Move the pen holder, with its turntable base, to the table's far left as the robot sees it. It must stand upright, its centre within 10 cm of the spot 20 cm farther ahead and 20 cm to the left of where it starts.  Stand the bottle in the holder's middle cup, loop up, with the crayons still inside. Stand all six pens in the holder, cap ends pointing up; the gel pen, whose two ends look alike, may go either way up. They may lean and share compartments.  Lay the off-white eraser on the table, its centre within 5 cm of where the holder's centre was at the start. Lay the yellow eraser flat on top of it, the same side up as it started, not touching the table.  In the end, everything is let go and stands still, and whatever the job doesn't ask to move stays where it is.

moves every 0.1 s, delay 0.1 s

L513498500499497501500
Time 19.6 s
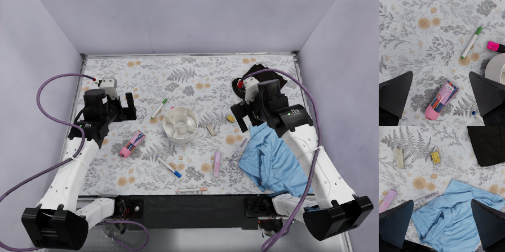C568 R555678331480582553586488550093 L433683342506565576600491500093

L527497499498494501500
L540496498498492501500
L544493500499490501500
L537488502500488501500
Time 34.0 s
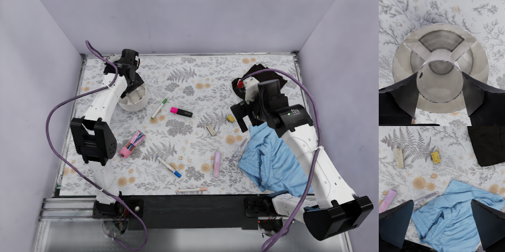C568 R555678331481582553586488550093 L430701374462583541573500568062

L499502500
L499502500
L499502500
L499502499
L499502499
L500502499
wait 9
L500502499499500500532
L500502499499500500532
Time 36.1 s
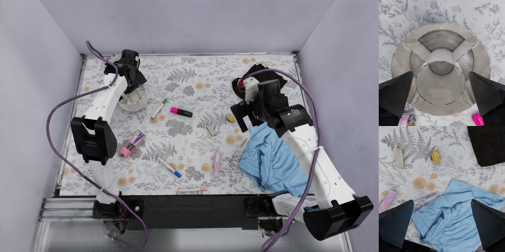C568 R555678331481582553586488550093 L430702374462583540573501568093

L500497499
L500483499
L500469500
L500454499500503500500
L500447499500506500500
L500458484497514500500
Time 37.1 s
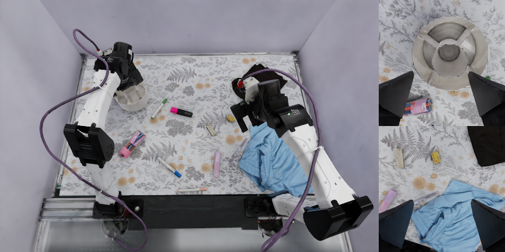C568 R555678331481582553586488550093 L429690364469587538585507553084

L505476475505523498500
L506485477506522498500
L505498472502521498500
L504499468502522498500
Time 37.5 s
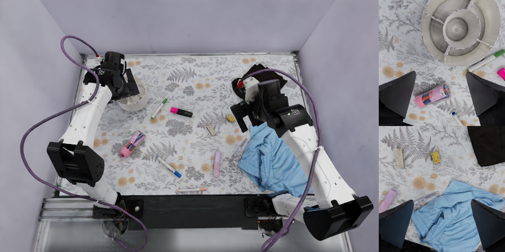C568 R555678331481582553586488550093 L429688352478588541593506536083

L505495471505522497500
L505497470505522497500
L506500468504523497500
L506502469505523497500
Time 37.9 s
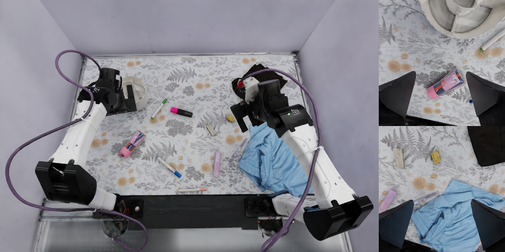C568 R555678331481582553586488550093 L428690341486589543598506521083

L506506470504523497500
L506508469503524497500
L507509470504525497500
L507509474504523497500
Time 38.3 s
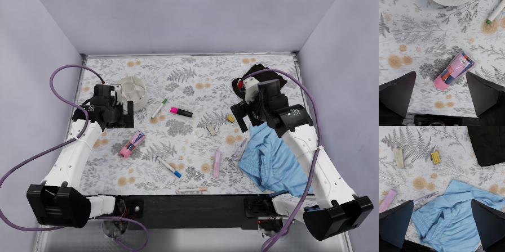C568 R555678331481582553586488550093 L428694329495590543600504503083

L508512473503525497500
L508511476503525497500
L507510481503523497500
L508509483503522497500
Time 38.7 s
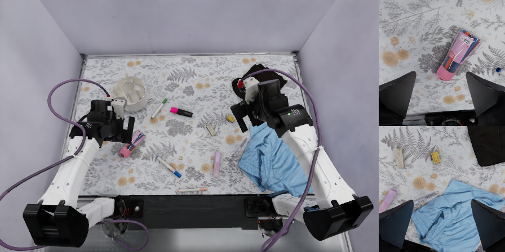C568 R555678331481582553586488550093 L428699318504591541599503484083

L508507488503522496500
L508508489503521496500
L508506492503518496500
L508504494503518496500
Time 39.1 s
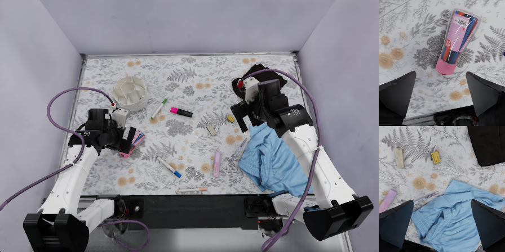C568 R555678331481582553586488550093 L428703312511592538595501468083

L509502496503517496500
L508502497503517496500
L508503495502516496500
L508502496502514496500
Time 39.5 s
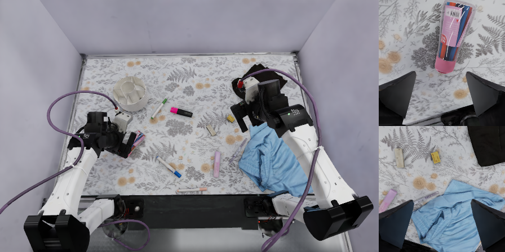C568 R555678331481582553586488550093 L429705310517592536590501457083

L508502496501515496500
L508501496501516496500
L508501496500515496500
L508502496499514496500
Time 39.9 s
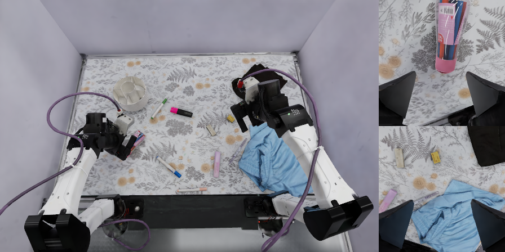C568 R555678331481582553586488550093 L429706310521592534584501446083

L509501496499510496500
L509501497499508496500
L508499498500505496500
L508498498500504495500
